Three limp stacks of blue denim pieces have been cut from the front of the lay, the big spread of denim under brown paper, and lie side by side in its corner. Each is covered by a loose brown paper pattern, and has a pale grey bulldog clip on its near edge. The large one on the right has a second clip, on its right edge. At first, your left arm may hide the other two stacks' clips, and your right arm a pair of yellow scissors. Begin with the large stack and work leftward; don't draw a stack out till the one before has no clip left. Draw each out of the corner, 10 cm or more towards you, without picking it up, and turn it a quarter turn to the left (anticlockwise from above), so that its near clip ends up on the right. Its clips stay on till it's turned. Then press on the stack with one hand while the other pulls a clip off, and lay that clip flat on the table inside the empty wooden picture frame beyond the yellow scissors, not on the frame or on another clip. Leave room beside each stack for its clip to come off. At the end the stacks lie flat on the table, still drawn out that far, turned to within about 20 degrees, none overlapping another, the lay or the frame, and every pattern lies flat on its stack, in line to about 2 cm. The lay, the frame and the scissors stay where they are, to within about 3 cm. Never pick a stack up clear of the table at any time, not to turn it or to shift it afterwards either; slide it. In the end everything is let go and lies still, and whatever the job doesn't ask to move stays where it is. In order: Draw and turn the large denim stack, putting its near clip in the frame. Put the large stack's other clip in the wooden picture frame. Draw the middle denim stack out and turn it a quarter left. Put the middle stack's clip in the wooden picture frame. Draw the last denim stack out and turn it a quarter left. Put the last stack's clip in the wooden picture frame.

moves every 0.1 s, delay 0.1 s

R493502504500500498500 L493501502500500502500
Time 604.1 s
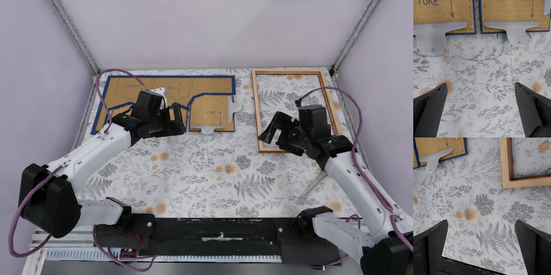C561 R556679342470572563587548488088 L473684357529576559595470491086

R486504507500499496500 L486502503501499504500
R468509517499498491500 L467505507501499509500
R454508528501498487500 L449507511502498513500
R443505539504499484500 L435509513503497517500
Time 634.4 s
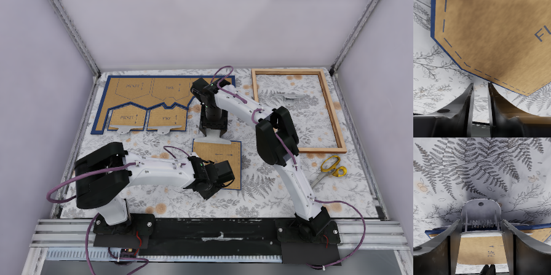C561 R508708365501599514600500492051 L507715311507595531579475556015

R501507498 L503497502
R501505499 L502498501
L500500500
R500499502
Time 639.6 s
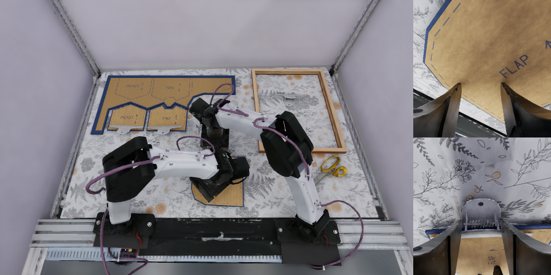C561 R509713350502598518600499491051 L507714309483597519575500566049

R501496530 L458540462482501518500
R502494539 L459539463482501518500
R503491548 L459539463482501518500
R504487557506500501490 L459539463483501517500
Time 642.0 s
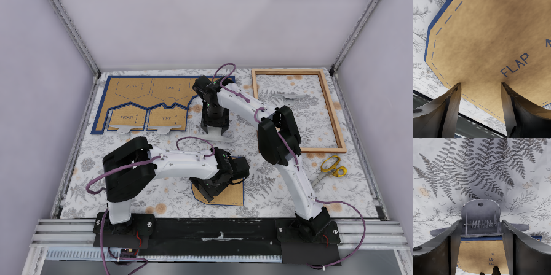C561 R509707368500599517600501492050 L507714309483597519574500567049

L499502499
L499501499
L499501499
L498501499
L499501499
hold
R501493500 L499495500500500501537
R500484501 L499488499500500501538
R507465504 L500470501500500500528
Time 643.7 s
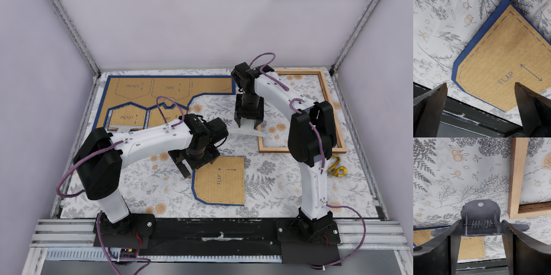C561 R540697369505599512599496487050 L495698325488598516582501557086

R577485510509490501490 L449490568500534498500
R578488509508490500490 L450489569501535498500
R578489508508490500490 L450489572502535498500
R565501507508490500490 L455490573503533497500
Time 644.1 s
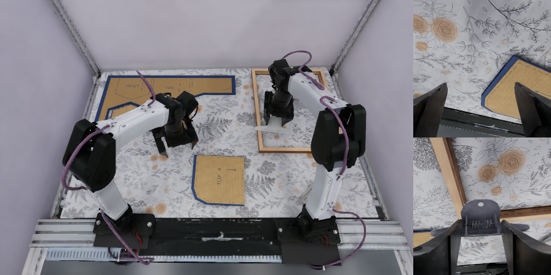C561 R569696370504599516599498488050 L474699345493599512594503533086

R551513507508490500490 L457492572503530497500
R528525506507490500490 L465496560504524498500
R511530509507490500490 L473500549505518499500
R501527512507492500490 L483500534505512499500
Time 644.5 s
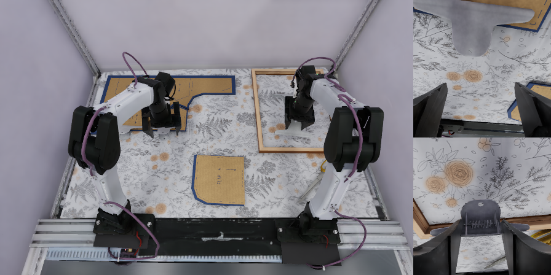C561 R586703369504598517600498490050 L461701363499599510599500511086

R498525514507494500490 L488496528506507499500
R498520513506495500490 L494491523506504499500
R497517510504495500490 L495487521507502499500
R498511508503496500490 L495486520507500500500
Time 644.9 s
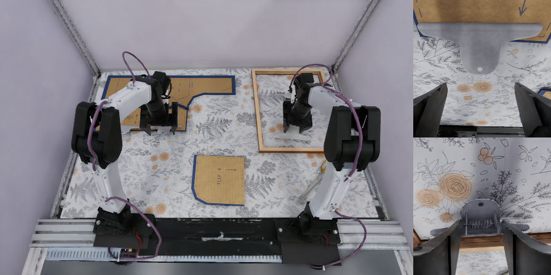C561 R587711370503598521600498493050 L458704366500600509600499503086

R497505507502496500490 L496487518507500500500
R498503506502496500490 L496487518507499500500
R497503504501496500490 L496487518506499500500
R498503503501496501490 L496488515506499500500
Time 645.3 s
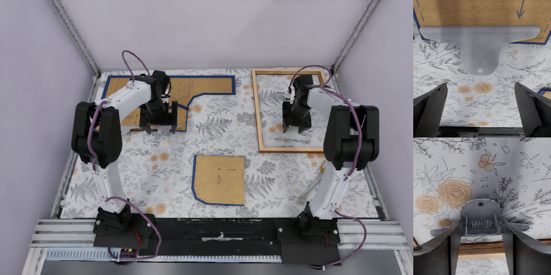C561 R587712372503597523600498493050 L458704367501599511600499502086

R498503502500496501490 L496492510504499501500
R498503501500497501490 L497498502
R498502501 L498499500
hold
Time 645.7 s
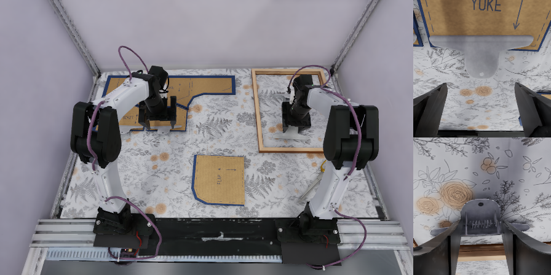C561 R586713372502597523600499496050 L458701371501599515600498503086

hold
hold
hold
hold
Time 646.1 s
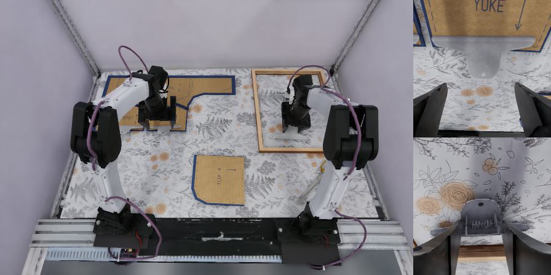C561 R586713372502597523600499497050 L457701371500599515600499503086

hold
R500499501500500500538 L501503499
R500499500500500500538 L501506500
R500493500500500500535 L501517501
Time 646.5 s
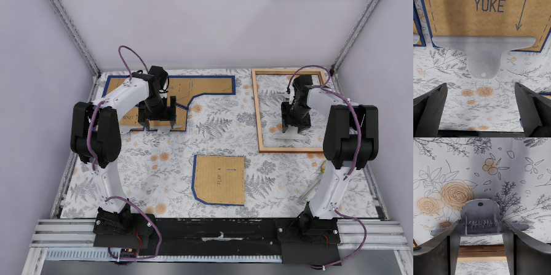C561 R586713372502597523600499497068 L457701371500599515600500503086

R500487500 L501527502
R500471501 L501537501
R499455501 L500545499
R499446503 L500540498
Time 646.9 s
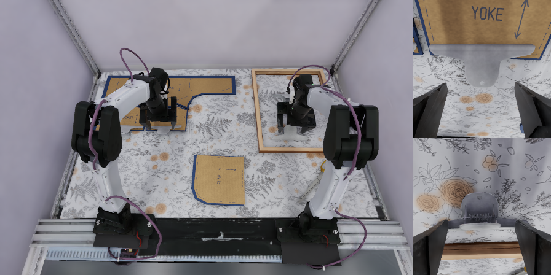C561 R586711372502598522600499497087 L457706372500599517600499503086

R499444500 L500531499
R500453495 L500520501
R499460493 L500514501
R500470493 L499511501
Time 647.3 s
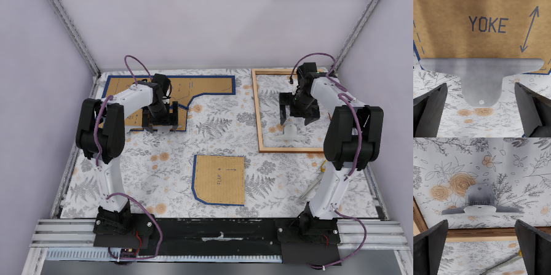C561 R586701374502597522600499497087 L458712373500599516600499503086

R499477495 L498509502
R500479497 L498507501
R499480499503501499500 L498505502
R500479501504501499500 L498504501
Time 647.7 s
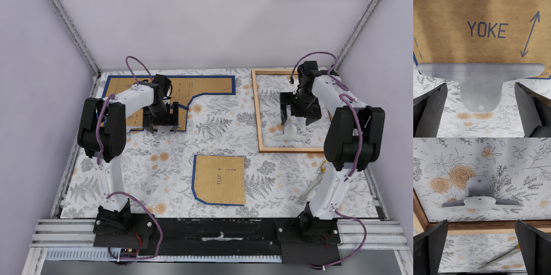C561 R586699372501598520600499497087 L458713374500599516600499503086

R500479501505501499500 L498504500
R500481502505501500500 L498504500
R500486501504501500500 L498504500
R500494501 L498504500
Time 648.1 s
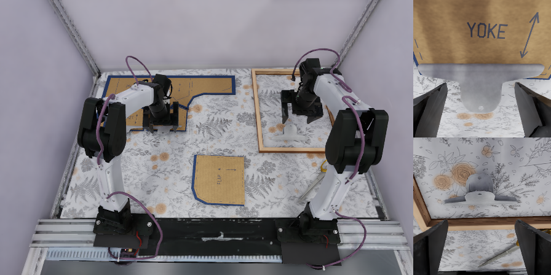C561 R586694372502597523600499497087 L458714374500599516600499503086

R500502500 L499503500
R500506499
R500505499
R500505499
